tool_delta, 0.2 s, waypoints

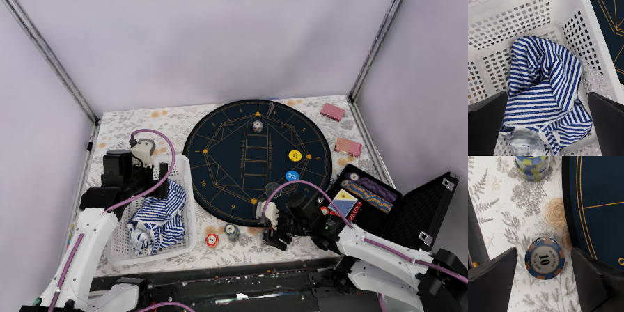R 86 872 266, -75 65 15, 21 1 98, 59. L -265 745 384, 16 71 69, 98 -3 -19, 88. Camera 930, -2 84 54, 100 2 0

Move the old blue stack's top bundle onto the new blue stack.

R502501501499501499501 L500500500
